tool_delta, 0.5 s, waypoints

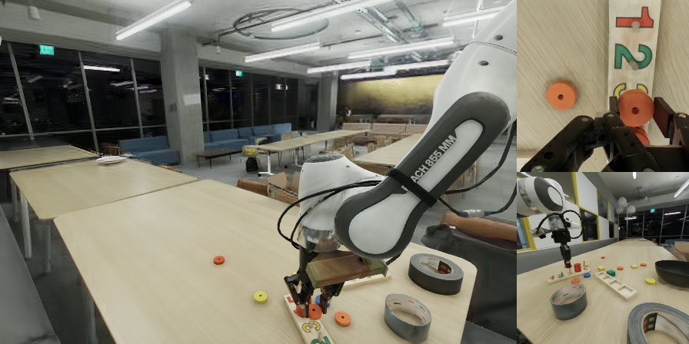R 117 434 461, 0 100 1, -97 0 -26, 35. Camera 500, 0 25 97, 100 2 0

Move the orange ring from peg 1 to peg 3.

R496501501499502498465
